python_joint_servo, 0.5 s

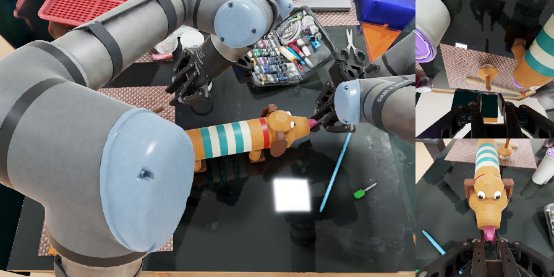R joints -83 -105 -122 -46 125 -95, 461 -235 76, -10 57 -82, 98 19 0, 20. L joints -114 -122 -80 -102 122 38, 500 93 140, -21 68 -70, -96 -29 0, 35. Camera 1 -7 854, 48 3 -88, 1 -100 -2
right.servo_j([-1.451, -1.827, -2.125, -0.809, 2.178, -1.662])
right.gripper.move(0.020)
left.servo_j([-1.998, -2.133, -1.401, -1.772, 2.134, 0.666])
left.gripper.move(0.035)

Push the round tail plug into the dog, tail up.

right.gripper.move(0.000)
left.servo_j([-1.933, -2.095, -1.620, -1.555, 2.168, 0.731])
